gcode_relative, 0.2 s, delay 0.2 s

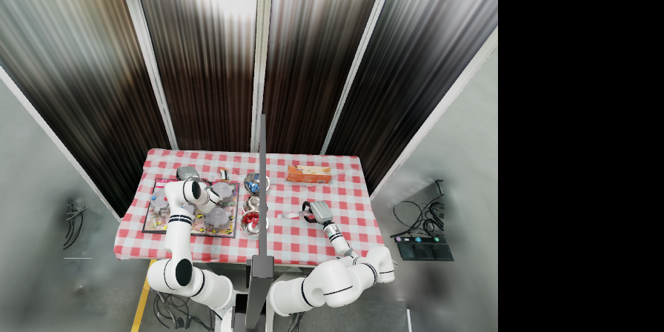R 414 -227 74, 7 74 -67, 89 26 38, 24, tips -22 100 110, -39 121 136, -35 88 77, -47 85 61, -66 89 51. L 511 323 107, 1 -2 -100, 90 45 1, 97, tips 9 74 136, 22 157 141, 29 86 94, 42 85 73, 60 88 60. Camera -195 20 1352, 56 2 -83, 7 -100 2

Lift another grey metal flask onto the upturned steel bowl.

T1 G91 G1 X0.0 Y0.0 Z0.0 A0.0 B0.0 C0.0 S0.0
T2 G91 G1 X-30.6 Y0.8 Z-1.5 A-2.3 B-3.6 C4.3 S102.7
